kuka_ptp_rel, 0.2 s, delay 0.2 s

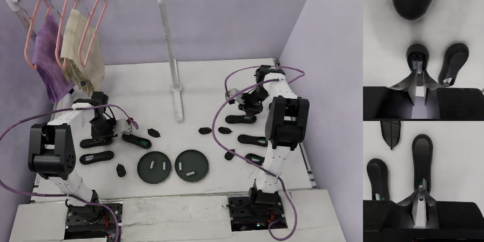R joints -9 117 91 -66 -19 -97, 384 -339 61, 2 33 -94, 100 -3 1, 9. L joints -5 101 65 -52 2 77, 303 307 38, 1 -3 -100, -99 -13 -1, 13. Camera -166 -26 967, 50 -1 -86, -5 -100 -1

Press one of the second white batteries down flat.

R: PTP_REL {A1 0.05, A2 -0.02, A3 -2.44, A4 3.21, A5 0.03, A6 0.00}
R: GRIP(0.0)
L: PTP_REL {A1 0.05, A2 0.79, A3 -0.09, A4 0.80, A5 0.00, A6 0.05}
L: GRIP(3.2)
